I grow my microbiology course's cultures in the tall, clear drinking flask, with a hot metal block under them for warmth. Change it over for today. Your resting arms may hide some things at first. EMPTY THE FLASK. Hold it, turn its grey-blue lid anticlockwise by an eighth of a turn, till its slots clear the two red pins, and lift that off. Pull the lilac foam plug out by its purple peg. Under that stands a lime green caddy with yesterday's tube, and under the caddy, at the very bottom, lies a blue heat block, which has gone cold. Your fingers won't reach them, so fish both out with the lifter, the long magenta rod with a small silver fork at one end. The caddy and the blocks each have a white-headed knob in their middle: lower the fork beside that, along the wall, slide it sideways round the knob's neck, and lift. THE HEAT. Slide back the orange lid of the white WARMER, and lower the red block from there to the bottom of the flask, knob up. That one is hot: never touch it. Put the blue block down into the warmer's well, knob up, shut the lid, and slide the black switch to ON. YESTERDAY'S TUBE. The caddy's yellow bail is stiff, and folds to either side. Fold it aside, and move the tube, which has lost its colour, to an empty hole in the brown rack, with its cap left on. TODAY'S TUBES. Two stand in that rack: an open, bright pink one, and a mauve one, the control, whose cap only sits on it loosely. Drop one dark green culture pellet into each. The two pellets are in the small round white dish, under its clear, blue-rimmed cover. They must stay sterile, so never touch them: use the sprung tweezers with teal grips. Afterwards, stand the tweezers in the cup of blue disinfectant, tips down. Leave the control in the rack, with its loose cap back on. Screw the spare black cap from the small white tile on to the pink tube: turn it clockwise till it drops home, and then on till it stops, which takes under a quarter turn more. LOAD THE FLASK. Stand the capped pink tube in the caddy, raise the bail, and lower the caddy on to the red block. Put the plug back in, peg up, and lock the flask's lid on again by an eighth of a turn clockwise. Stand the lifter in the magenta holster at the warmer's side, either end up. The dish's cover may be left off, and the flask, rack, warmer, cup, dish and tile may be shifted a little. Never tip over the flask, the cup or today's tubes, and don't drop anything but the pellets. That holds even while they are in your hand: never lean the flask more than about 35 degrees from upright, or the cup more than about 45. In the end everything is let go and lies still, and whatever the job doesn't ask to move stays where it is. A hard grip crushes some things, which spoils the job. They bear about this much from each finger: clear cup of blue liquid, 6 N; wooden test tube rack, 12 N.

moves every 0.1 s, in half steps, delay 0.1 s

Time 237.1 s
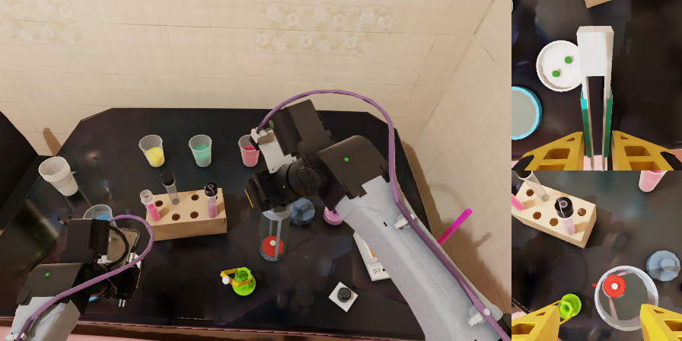C550 R505625348465581547584505554050 L431674323499590544599505491014

R441518515488488501500 L470458549540480499500
R437524519488490501500 L466460551542478500500
R419522533490488503500 L457458554544474500500
R436528522490490503500 L466456551540480501500
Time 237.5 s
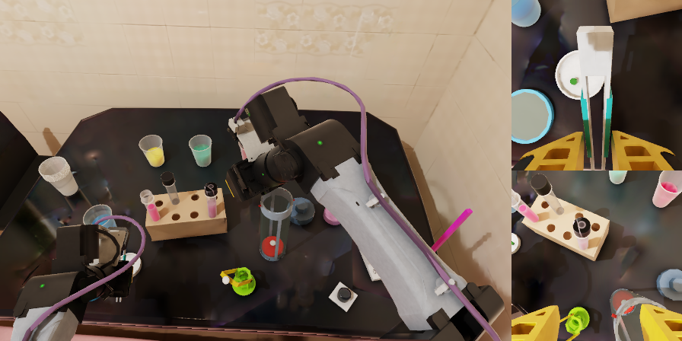C550 R496624353461580546581506558050 L427674325496586551600505501014

R440540525490490503500 L466454553544480502500
R439542533494492505500 L467454557548480502500
R424544549499492508500 L463456559552476503500
R433540542499492506500 L469450555547482504500
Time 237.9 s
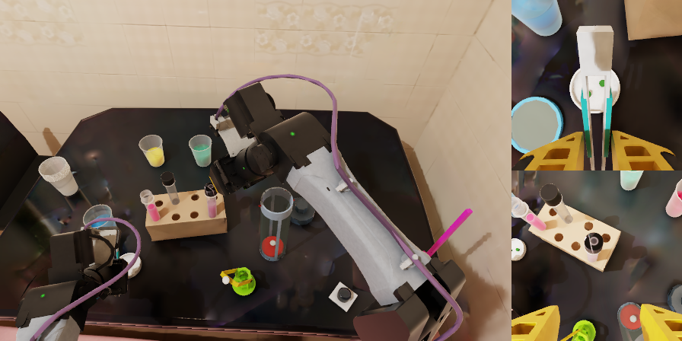C550 R488628358460581543579507560050 L423676328491580559599503510014

R443556537497494506500 L471450557547484504500
R453566534496496504500 L469450559549482506500
R453582536496498504500 L469458559551482506500
R458590530492496501500 L473454555547484506500
